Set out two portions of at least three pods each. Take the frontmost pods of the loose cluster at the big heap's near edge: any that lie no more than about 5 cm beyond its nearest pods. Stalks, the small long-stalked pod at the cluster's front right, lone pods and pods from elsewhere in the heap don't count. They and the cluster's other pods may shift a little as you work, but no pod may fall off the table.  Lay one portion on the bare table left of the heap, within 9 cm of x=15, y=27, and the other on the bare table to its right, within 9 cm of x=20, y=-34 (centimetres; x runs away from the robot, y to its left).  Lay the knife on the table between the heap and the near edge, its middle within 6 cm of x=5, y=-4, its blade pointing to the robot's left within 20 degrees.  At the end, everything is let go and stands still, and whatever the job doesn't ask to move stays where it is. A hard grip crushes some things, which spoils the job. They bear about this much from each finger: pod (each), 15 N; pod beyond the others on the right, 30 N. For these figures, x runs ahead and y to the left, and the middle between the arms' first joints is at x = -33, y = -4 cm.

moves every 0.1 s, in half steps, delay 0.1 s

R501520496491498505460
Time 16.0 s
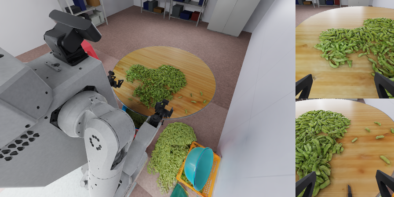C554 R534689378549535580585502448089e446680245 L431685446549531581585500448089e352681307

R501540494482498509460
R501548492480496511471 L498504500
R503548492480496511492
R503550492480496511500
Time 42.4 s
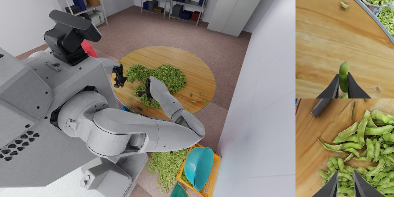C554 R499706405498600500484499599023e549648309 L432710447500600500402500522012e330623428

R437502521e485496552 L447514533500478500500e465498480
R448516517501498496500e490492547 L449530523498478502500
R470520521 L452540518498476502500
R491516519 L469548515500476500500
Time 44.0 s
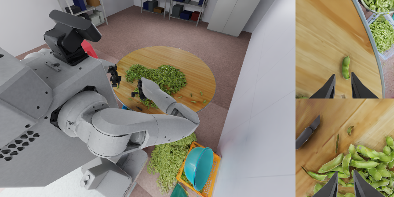C554 R487715408500600500482500598023e547647319 L419716454499600500400499496023e323623424

L502480500
L504480501e497502495
R502502500 L504480503e497502495
R500502500e505488507 L502484498
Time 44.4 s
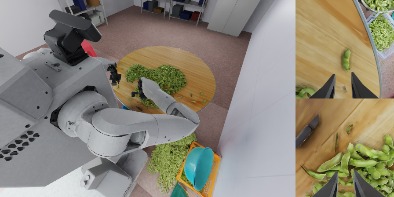C554 R487715408500600500482500598023e547646319 L420712455500600501400500495023e322622424

R500502500e506488509 L494494491
L497496493
R502498502
hold
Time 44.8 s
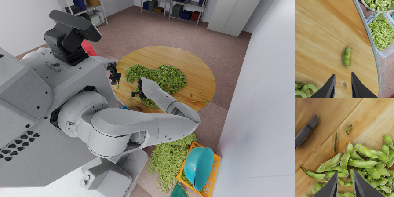C554 R487715409500600501483499598023e548645320 L420710455500600501400500495023e321622424

hold
hold
hold
hold
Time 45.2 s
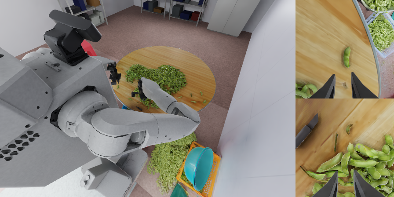C554 R487715408500600501482499598023e548645320 L420710455500600501400500496023e321622424

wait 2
R504510499
R509518497
R507528495
R501532496
R497532495
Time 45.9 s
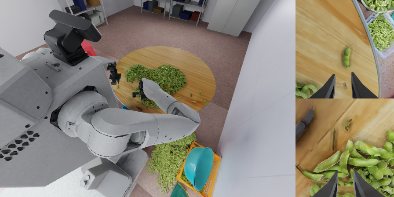C554 R489719409500600501484499599023e548646319 L420710455500600501400500496023e321622424

R494526497
R494516499
R494512499
R494508499500500500487
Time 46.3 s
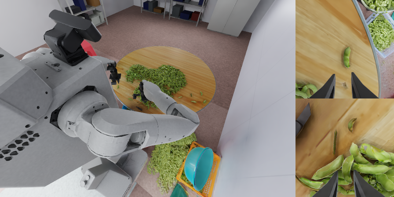C554 R490722408500600500484500599023e547647319 L420710455500600501400500496023e321622424

R494508499500500500487
R493508495498498500494
R495506495
R495506495
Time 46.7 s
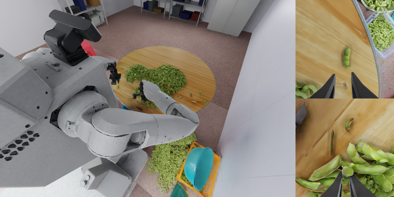C554 R490722409501600502484499599011e547647319 L420710455500600501400500496023e321622424

R495506495
R495498495
R495490495
R497448495
R498408498
R503424509
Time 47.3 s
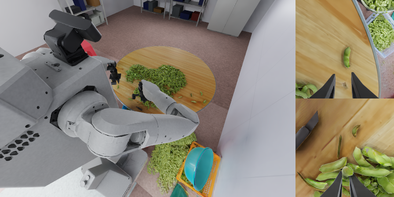C554 R486716405500600497482503598011e547646319 L420710455500600501400500496023e321622424

R515460521506502499500
R511492508
R503504496
hold
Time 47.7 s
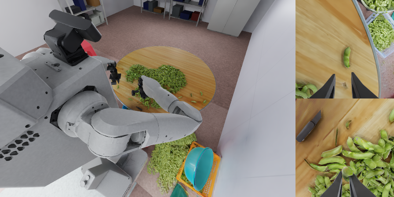C554 R488711408500600500482500598011e549643320 L420710455500600501400500496023e321622424

R504494503
R502496502
R502496502
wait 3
R521500494 L518498489500498500500
R541500489 L536498478500496500500
R558502484 L552498469500496500500
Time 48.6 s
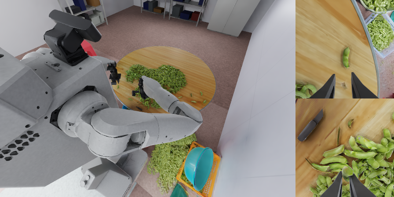C554 R490711407500600500483500599011e550642318 L420710454499600501400499494023e322622424

R562502483 L562496462498496498500
R560500482 L559496464
R558500484500498500500 L555496467500496498500
R558500484 L554496469
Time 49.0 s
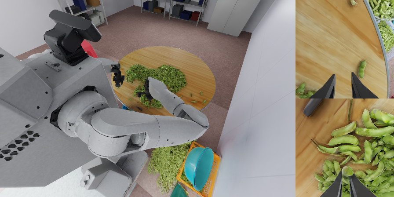C554 R502711404500600500483500599011e555640312 L430710447499600500400499491023e328627426

R556500483 L559494468500496498500
R560500484 L559494468
R560500484500498498500 L558494470500496498500
R558500484 L558492470e544532502
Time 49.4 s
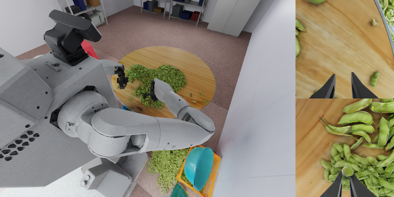C554 R513711400500600499482501598011e559636304 L441709440499600499401499488023e337632428

R557498486 L556494469500496500500e547534500
R560498484 L559496468500496498500
R562500485500498500500 L552506460500496500500
R562500485 L551502462500496500500
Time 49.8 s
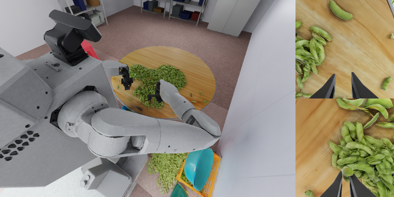C554 R524711397500600499480501598011e562633298 L452707434500600500401500485023e345636428

R560500484 L555498467500496500500
R558498484 L555498467500496500500
R560498484 L555498467
R560498484502498500500 L555496467500496498500
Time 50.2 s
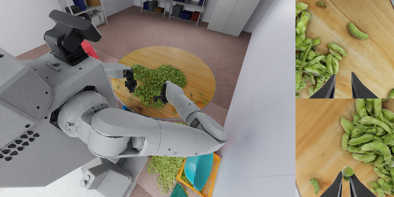C554 R534711394500600499480501598011e564631294 L460708428499600500402499482023e353640429

R560500484 L556494471500494498500
R558506484 L556494471e557500510
R558510484 L558494472502496500500e559496512
R551520487 L559490474502496498500
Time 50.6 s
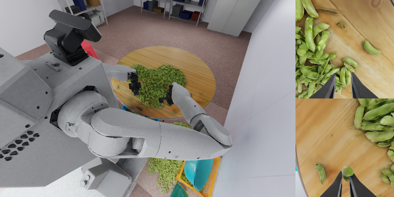C554 R545712391500600500479500598011e565628289 L469708421498600499402498479023e363643429

R547530488500498500500e497512485 L563490475501496496500
R532544489e491520492 L556498469500496498500
R516560489 L554502469500494500500
R502558486 L543514473e548498502
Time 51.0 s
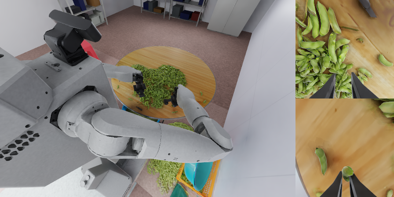C554 R555717390501600501480499598011e565629287 L480707416499600499403499475023e373644429

R494546497 L536524480502496498500e540496503
R496524501500498500513 L521520496
R495510503500498500513 L511512506
R498490502500498500507 L503512507
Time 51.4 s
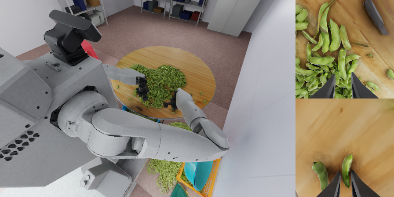C554 R555724389500600500479500598019e564632287 L485711412499600499404499474023e379645429

R500478502 L501512504
R500464500 L502508502
R502454502 L500508502e505488507
R505454505 L500508500e505488509
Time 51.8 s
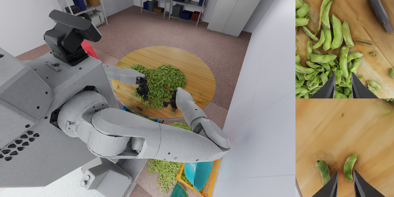C554 R554721388500600499478501598023e564631287 L486712413500600500404500473023e379645429

R504464503 L499504504
R500474500 L506494511
R500480500 L506496509
R502482500 L503500505
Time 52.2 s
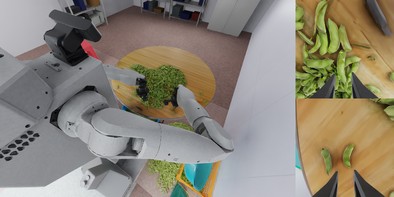C554 R554714389500600500478500598023e565628285 L485714412499600499404499474023e380644430

R502482502 L503500505
R500486502
R500492502 L502504502
L502506502e505492505
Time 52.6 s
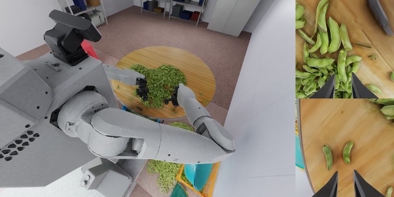C554 R554711389500600500478500598023e566627285 L485714413499600500404499473023e380643430

L500508500e505492505
L500506500
hold
hold
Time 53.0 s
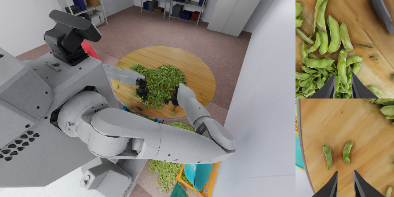C554 R554711389500600500478500598023e566627285 L485715413499600501404500473023e380643430

L501500496
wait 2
L502510490498508500500
L503520482500516500500
L501530484500512502500
L501534492
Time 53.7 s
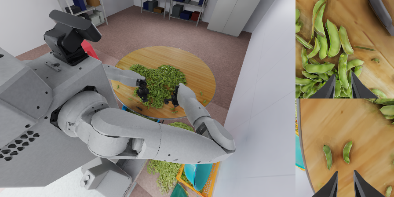C554 R554711389500600500478500598023e566627285 L486717411499600500402499478023e381643430

L502528500
L496526499
L494520497
L496516497
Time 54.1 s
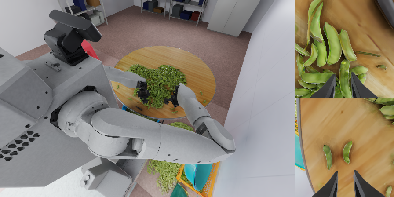C554 R554711389500600500478500598023e566627285 L486722412499600500402500479023e382645429

L499508496500502500488
L498506498500502500488
L496506497500502500494
L496506497
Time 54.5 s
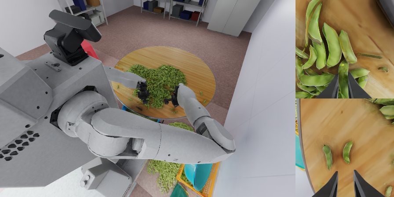C554 R554711389500600500478500598023e566627285 L486722412500600500402500480013e382645429

L496506497
L496504497
L496496497
L496488497
L498446500
L500402502
L505422509
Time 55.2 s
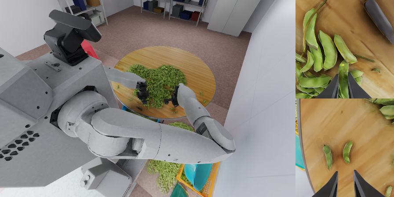C554 R554711389500600500478500598023e566627285 L484716408497600498402497482013e382644430

L510460522
L500496512
L492506501
L495502503
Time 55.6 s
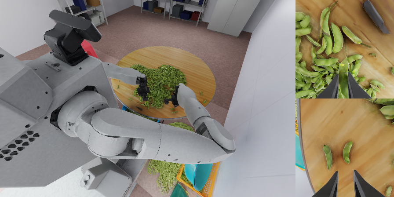C554 R554711389500600500478500598023e566627285 L486710410500600500402500482013e381640432

L499498506
L499496506
L499496504
hold
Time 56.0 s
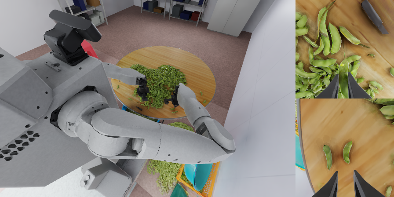C554 R554711389500600500478500598023e566627285 L486710411500600500402500481013e381641432

hold
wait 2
R481500503500504500500 L484500511
R460498505500510500500 L467500525
R444496508500512500500 L453502536500502502500
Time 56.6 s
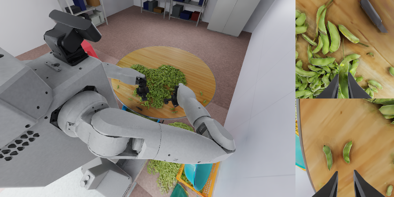C554 R553710389501600500483500599023e566628286 L484710412500600500402500481013e378640432

R437498511500512500500 L450502540
R435500511500512502500 L453500536500504500500
R437500509500512502500 L452500532
R439498510500512502500 L451500534500504500500
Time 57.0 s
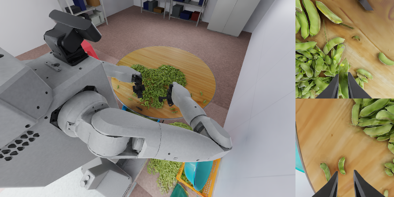C554 R543709391501600500492500600023e565629288 L475711419499600500402499482013e370637433

R437498509502510502500 L451500536
R437498509502510502500 L453500536500504500500
R437500509500512500500 L453500534
R439500510500512500500e482528519 L451500534
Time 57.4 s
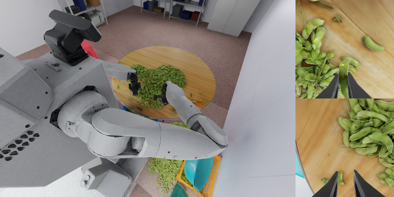C554 R530708393501600500503500600023e563633291 L465711426499600500401499485013e360634434

R437498511500510500500e482528519 L451498534500504500500
R436502507500512502500 L451500534
R436502507500512502500 L453500534
R438500507500512502500 L453498534500502500500
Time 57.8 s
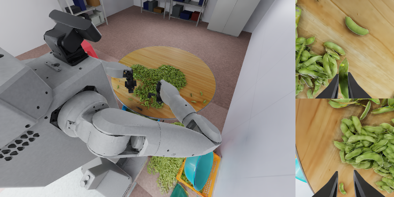C554 R521707395501600500511500599023e560637295 L457711432499600500401499487013e352631433

R439498510500510500500 L453498534500504500500
R439498510500510500500 L453498536
R437498509502512500500 L453498536500504500500
R437498509502512500500 L453498536e457492488
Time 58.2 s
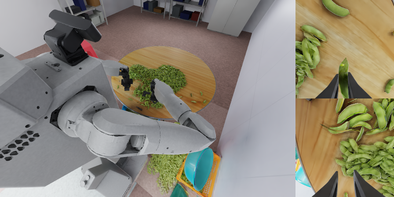C554 R508706397501600501522499598023e557641301 L446711439499600500401499490013e343628432

R438502507500510502500 L453496536500504500500e460492487
R437502509500510502500 L451502534
R437502509500512500500 L444512527
R438502507500512500500 L448514529500502502500
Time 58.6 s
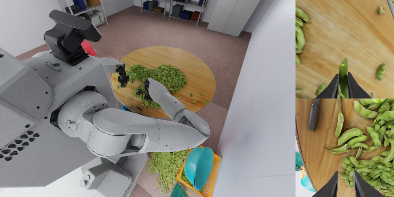C554 R497706398501600500531499595023e553645305 L438710447500600500400500492013e336625431

R437504509500512500500 L451514534500504500500
R450516507500512500500 L456526531
R451536501500514502500e403612473 L457538525500504502500
R455546490497510504500e423586474 L467550514
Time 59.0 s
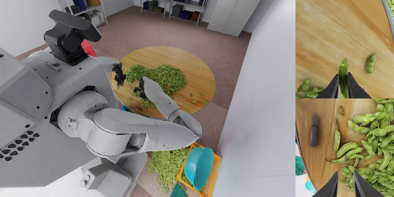C554 R491705401502600502537497593023e545653307 L430713454500600501400500494013e331623429

R466546488497508504500e447560480 L479556506
R478536488 L492550501
R491518496 L499544496
R504508503 L508526491500504500511
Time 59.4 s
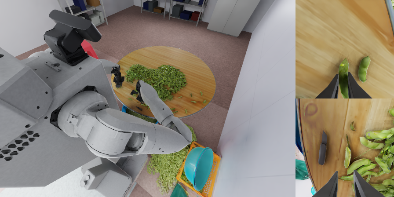C554 R485712398500600500540500592023e538662304 L426722456499600501400499493013e330625428

R503510505 L508512491498504500511e503514494
R502512502 L504496491498504500507
R500512500 L501482492
R498508498 L499468494
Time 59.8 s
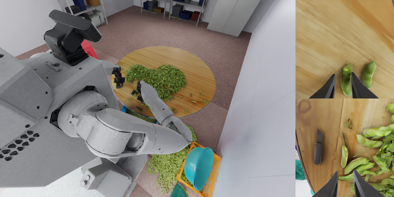C554 R487714399501600501541499591023e537662304 L427723455500600500400500495023e331627427

R498506500 L498462498
R498504502 L499460506
L501468506
L502476500
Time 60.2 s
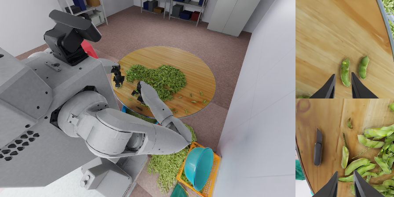C554 R487714399501600500541499591023e537663304 L427717454499600500400499495023e329624427

R498504500 L500480498
L500482500
L500482502
L500482502
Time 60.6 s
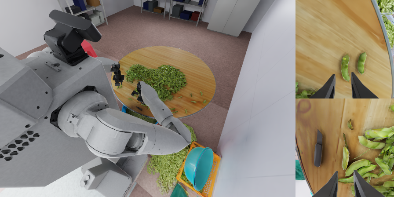C554 R486715399501600500540499592023e537663303 L427713454499600500400499496023e328623428

L502482500
L502488500
L502494502
L500498500
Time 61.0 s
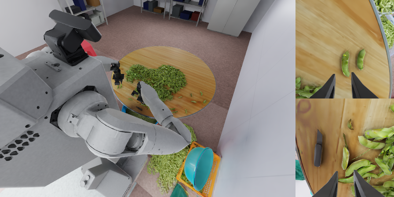C554 R486715399501600501540499592023e536664303 L427711454499600500400499496023e328622428

hold
R494522499500506502500
R489540496501516504500
R487548492499512504500
R482550485497504504500e459536477
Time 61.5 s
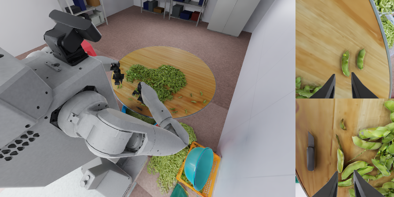C554 R487718401500600503545497589023e533666302 L427711454499600500400499496023e328622428

R488538488
R494524497
R500514500
R502512502
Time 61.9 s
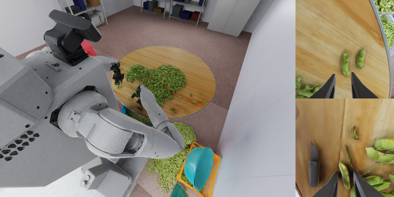C554 R485724398499600501546500589023e528671299 L427711454499600500400499496023e328622428

R502508502500502498488e485510495
R502508500500502498488e487510496
R500510500500500498494
R502508500
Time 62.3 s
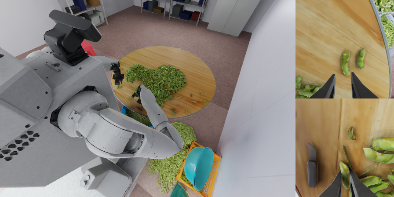C554 R485724399498600501547500589013e527672298 L427711454499600500400499496023e328622428

R502508500
R502508500
R502500500
R502492500
R502466500
R502444500
